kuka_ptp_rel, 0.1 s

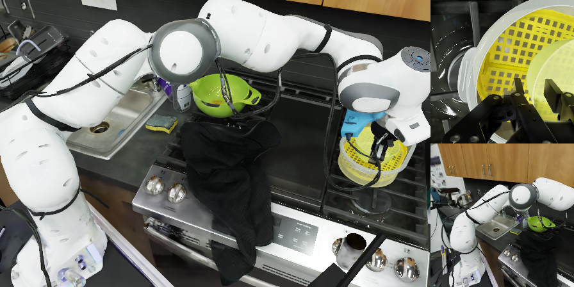R joints -14 53 -37 -69 46 119 16, 657 -450 167, 25 7 -97, 93 26 25, 32. Camera -135 -565 816, 56 49 -67, 65 -76 0

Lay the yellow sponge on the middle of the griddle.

PTP_REL {A1 2.22, A2 -3.32, A3 -1.34, A4 -3.28, A5 -0.75, A6 -0.13, A7 -0.33}
